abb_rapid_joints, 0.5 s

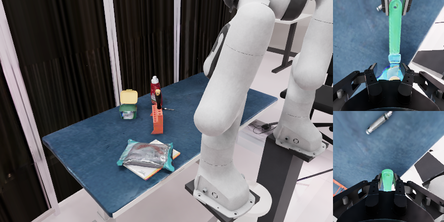R joints 34 -6 -37 -150 19 128 -8, 357 -209 138, -25 34 -91, -81 -59 0, 28. L joints 23 -12 -79 -155 -30 160 -21, 286 -91 127, 13 -12 -98, -80 -59 -4, 58. Camera -463 809 735, 69 -52 -50, -60 -80 0
T_ROB_R: MoveAbsJ [33.5,-6.2,-37.1,-150.3,19.1,127.5,-8.0], vmax, fine, tool0;
T_ROB_R: g_MoveTo 27.6;
T_ROB_L: MoveAbsJ [22.9,-12.4,-79.3,-154.7,-29.6,160.4,-21.0], vmax, fine, tool0;
T_ROB_L: g_MoveTo 57.9;

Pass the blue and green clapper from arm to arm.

T_ROB_R: MoveAbsJ [33.6,-6.1,-37.0,-150.1,19.2,127.0,-7.9], vmax, fine, tool0;
T_ROB_R: g_MoveTo 0.4;
T_ROB_L: MoveAbsJ [23.6,-9.7,-79.9,-152.4,-28.6,160.7,-22.0], vmax, fine, tool0;
T_ROB_L: g_MoveTo 57.7;
